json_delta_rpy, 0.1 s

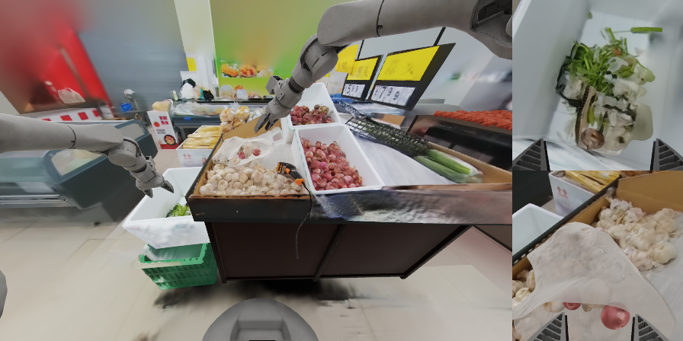R 714 -5 281, 54 41 -73, 60 -80 0, 55. L 625 520 -38, 38 14 -91, 35 -94 0, 90. Base. Camera 46 24 474, 84 0 -54, 0 -100 0

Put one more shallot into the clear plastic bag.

{"right": {"position": {"x": 1.5, "y": -10.3, "z": -2.8}, "rotation": {"roll": -0.3, "pitch": 0.4, "yaw": -0.8}, "grip": 0.45}, "left": {"grip": 0.77}}
